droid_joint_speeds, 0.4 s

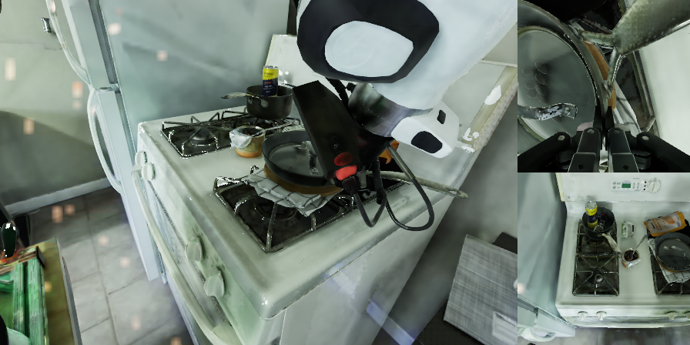R joints -8 11 -15 -114 34 120 -20, 578 -142 90, 18 40 -90, -35 -83 -44, 6. Camera 231 -365 341, 53 66 -53, 79 -61 4

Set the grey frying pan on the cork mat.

[0.00, 0.01, 0.00, 0.01, 0.01, -0.01, -0.01, 0.68]
